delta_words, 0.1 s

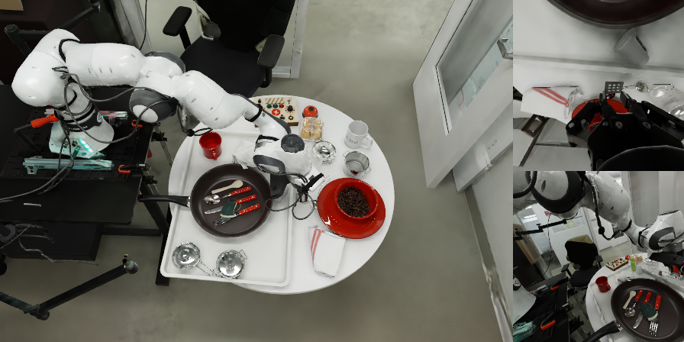R 180 1212 625, 22 98 -3, 1 3 100, 39. Camera 1284, 0 85 52, 100 0 0

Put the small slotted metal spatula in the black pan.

R left 62 up 47 near 6 ccw 8 tipleft 2 close 13
